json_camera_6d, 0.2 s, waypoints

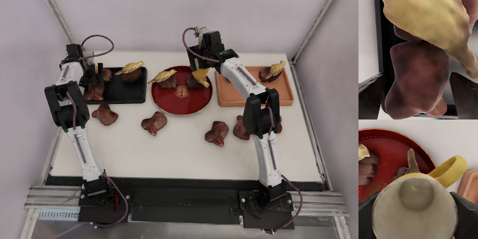R 94 -255 1048, -28 -31 91, 93 -32 18, 80. L -417 -172 1128, -4 0 100, 100 -7 4, 82. Camera 939, -1 -50 -87
{"right": {"position": [0.094, -0.255, 1.048], "rotation": [-0.238, -0.893, -0.382, 0.930, -0.323, 0.177], "gripper": 0.080}, "left": {"position": [-0.417, -0.172, 1.128], "rotation": [-0.072, -0.997, -0.006, 0.997, -0.072, 0.040], "gripper": 0.082}}

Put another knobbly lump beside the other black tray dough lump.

{"right": {"position": [0.097, -0.238, 1.067], "rotation": [-0.252, -0.907, -0.337, 0.929, -0.324, 0.176], "gripper": 0.038}, "left": {"position": [-0.405, -0.168, 1.087], "rotation": [-0.187, -0.982, 0.033, 0.980, -0.184, 0.076], "gripper": 0.087}}
